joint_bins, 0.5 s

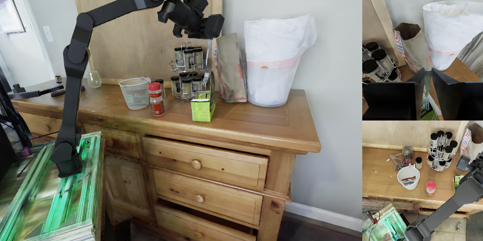R joints 1 112 128 -48 -21 -12, 532 72 291, 78 38 -49, 43 -90 -1, 9. Camera 221 -600 344, 24 86 -45, 95 -30 -8

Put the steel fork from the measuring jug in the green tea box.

130 142 131 121 128 118 20
